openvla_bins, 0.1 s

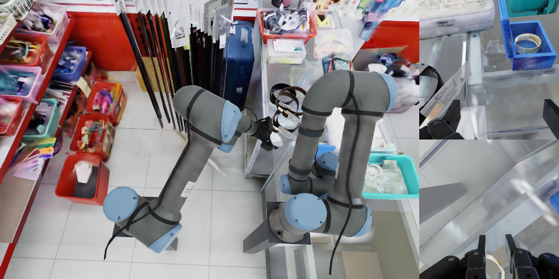R 466 233 1249, -1 48 87, 66 -65 37, 23. L 346 4 1281, 81 33 48, -13 90 -41, 87. Camera 1241, 0 -47 -88

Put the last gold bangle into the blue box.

132 130 126 129 132 136 67 128 128 128 128 128 128 255
